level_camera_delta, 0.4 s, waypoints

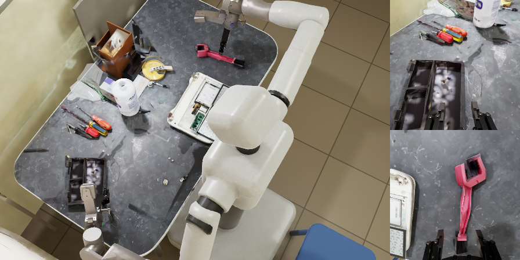R 120 1551 1047, -10 99 -11, 29 14 95, 51. L -359 1555 425, -10 54 83, 99 1 11, 42. Camera 1649, 0 92 39, 100 0 0

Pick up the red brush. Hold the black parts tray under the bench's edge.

R530532497500511474494 L510529499496505499499
